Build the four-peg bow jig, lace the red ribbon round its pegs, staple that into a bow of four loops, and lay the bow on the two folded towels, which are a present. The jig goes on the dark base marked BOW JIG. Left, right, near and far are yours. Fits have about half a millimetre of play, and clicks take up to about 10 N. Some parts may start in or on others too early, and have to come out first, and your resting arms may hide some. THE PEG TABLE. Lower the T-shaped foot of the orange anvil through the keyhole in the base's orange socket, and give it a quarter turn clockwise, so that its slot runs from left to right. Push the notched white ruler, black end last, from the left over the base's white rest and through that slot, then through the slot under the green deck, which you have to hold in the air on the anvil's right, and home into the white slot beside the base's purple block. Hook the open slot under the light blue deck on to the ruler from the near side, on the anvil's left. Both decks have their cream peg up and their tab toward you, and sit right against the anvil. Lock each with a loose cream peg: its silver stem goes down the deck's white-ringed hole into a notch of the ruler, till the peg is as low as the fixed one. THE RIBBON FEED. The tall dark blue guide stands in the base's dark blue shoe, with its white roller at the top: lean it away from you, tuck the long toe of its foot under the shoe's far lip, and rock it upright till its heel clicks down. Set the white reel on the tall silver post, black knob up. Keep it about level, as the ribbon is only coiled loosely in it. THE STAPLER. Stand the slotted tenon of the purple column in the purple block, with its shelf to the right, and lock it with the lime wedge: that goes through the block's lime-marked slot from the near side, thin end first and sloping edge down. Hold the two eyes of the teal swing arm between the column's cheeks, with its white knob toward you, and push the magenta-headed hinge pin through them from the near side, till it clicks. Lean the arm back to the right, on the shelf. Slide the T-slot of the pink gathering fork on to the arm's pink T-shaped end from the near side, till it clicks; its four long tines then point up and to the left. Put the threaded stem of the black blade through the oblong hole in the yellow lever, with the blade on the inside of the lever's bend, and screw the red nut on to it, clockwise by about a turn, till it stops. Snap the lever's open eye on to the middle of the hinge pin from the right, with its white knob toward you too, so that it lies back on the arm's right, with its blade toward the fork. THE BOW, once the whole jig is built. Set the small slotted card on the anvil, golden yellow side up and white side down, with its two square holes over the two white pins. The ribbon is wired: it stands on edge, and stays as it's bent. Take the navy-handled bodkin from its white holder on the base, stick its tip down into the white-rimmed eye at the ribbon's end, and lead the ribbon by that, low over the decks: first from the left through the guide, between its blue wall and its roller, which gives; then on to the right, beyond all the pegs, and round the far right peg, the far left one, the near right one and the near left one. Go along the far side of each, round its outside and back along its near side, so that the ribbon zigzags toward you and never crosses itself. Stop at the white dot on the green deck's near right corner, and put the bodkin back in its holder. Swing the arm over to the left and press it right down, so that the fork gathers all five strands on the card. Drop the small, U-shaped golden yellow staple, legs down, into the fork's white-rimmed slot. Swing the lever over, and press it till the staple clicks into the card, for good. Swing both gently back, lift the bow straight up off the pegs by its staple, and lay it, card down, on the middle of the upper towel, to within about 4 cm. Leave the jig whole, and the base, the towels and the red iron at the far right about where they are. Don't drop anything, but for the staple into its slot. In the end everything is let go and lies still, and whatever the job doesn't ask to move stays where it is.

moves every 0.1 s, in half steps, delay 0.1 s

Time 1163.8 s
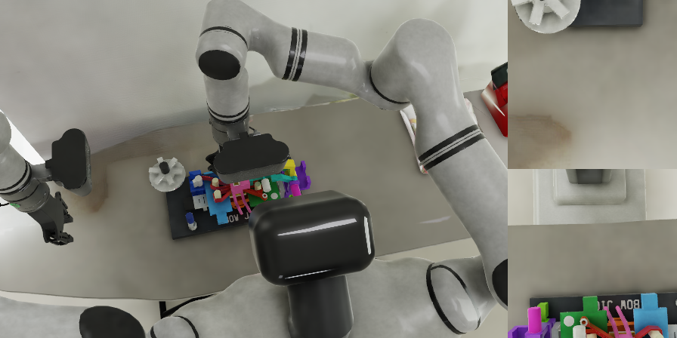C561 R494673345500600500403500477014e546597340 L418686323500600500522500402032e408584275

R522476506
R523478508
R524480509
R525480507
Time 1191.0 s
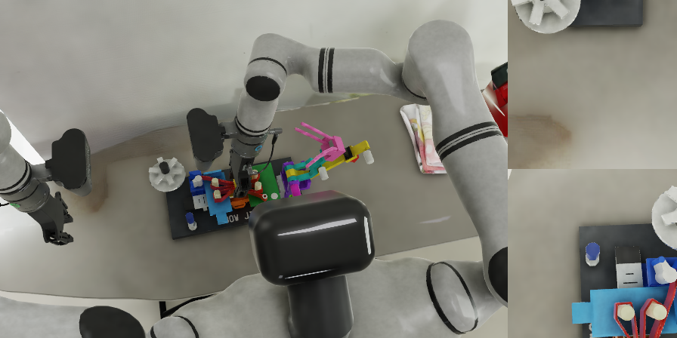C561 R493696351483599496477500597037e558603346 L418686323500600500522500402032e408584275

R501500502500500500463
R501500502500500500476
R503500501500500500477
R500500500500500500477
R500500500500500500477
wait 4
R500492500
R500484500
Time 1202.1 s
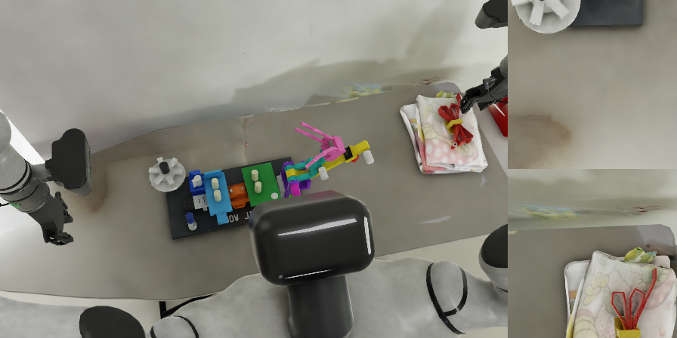C561 R616682391497599517598500521034e623594325 L418686323500600500522500402032e408584275

hold
hold
hold
hold
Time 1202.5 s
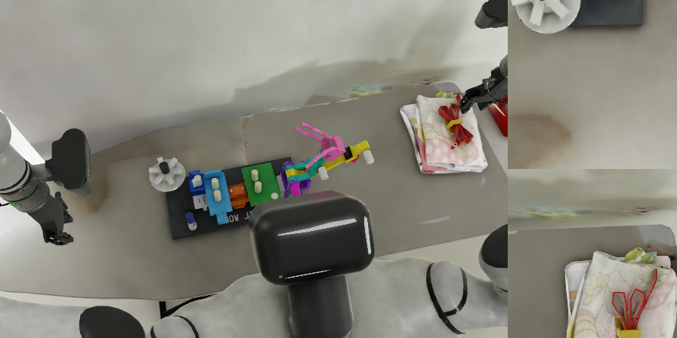C561 R616682391497599517598500521034e623594325 L418686323500600500522500402032e408584275

hold
hold
hold
hold
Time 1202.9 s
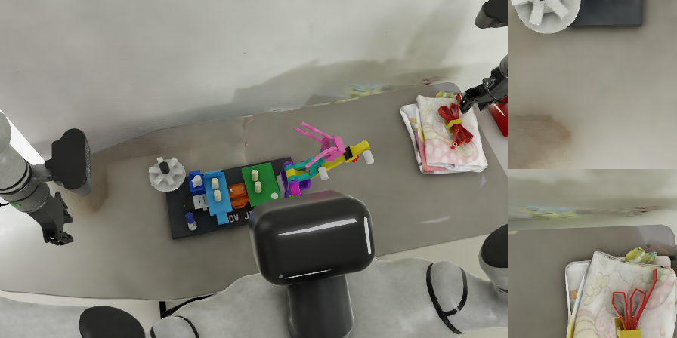C561 R616682391497599517598500521034e623594325 L418686323500600500522500402032e408584275

done
